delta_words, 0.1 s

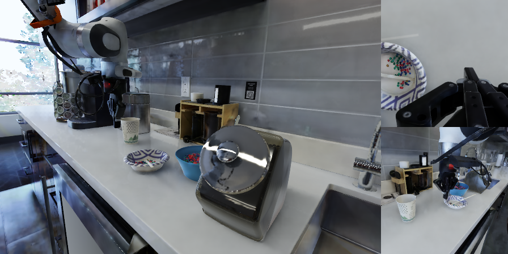R -265 156 697, -2 100 2, -61 -3 79, 1. Camera 280, 1 22 98, 100 -3 0

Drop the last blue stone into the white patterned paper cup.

R left 1 up 6 away 49 tipnear 1 cw 1 tipright 1 close 1
